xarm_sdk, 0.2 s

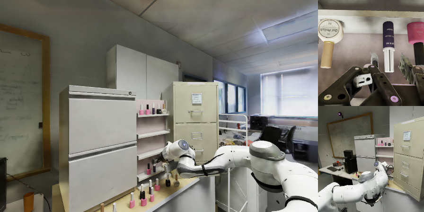R 822 -142 146, 82 0 -57, 1 100 1, 42. Camera 35 452 573, 77 -63 1, -63 -77 -1
arm.set_servo_cartesian([821.5, -142.2, 146.3, 179.4, 55.6, 179.2])
arm.set_gripper_position(406)

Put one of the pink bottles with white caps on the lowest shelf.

arm.set_servo_cartesian([811.6, -141.1, 149.1, 179.7, 56.0, 179.8])
